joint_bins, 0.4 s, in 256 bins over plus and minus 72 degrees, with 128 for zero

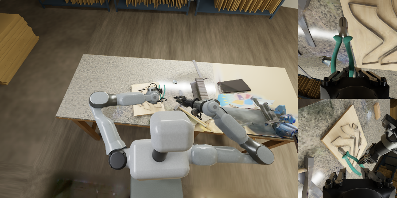R joints 51 -6 -67 134 2 9 -52, 420 -171 220, 59 52 -62, 32 55 77, 38. L joints 132 68 -96 -103 29 4 51, 576 -62 127, 63 -27 -73, 13 96 -24, 15. Camera -148 43 1234, 50 -1 -87, -5 -100 -2

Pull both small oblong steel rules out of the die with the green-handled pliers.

126 162 126 122 99 139 137 109 126 89 148 105 181 135 88 0
